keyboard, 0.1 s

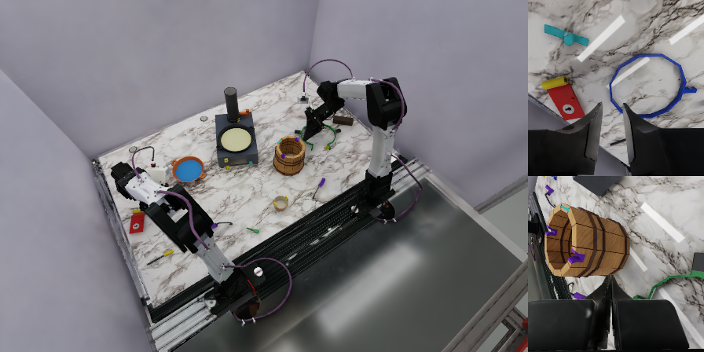R 171 852 737, -80 50 -34, 5 61 79, 0. L -373 875 412, 0 94 34, 100 3 -6, 29. Camera 940, 0 85 53, 100 0 0

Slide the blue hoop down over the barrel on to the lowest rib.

L> a3 s1 q1
